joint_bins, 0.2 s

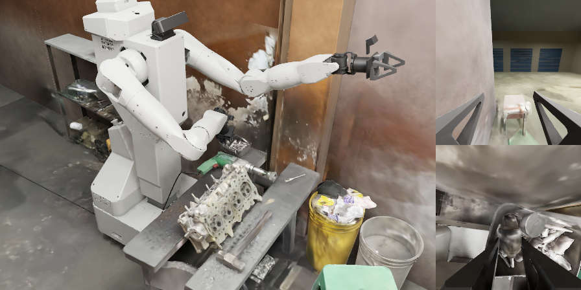R joints -59 1 111 98 -66 -53 -17, 224 313 47, 2 40 -91, 98 16 9, 38. L joints 71 4 -12 -49 13 16 -4, 995 178 716, 98 -5 21, -5 -100 0, 89. Camera 1230 -1278 1305, -46 68 -56, 83 56 0

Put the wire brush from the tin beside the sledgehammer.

121 125 125 138 117 124 121 0 128 128 128 128 128 128 128 252
